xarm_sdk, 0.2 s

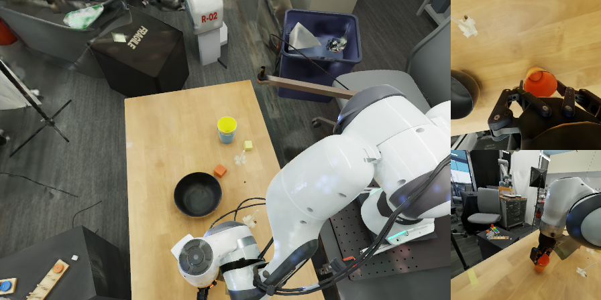R 593 115 70, 0 0 -100, 15 99 0, 82. Camera 546 222 1006, -6 -50 -86, -99 11 0
arm.set_servo_cartesian([593.2, 115.2, 69.6, -179.9, 0.0, 171.5])
arm.set_gripper_position(795)

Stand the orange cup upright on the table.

arm.set_servo_cartesian([593.2, 115.1, 73.3, -180.0, 0.1, 171.5])
arm.set_gripper_position(850)
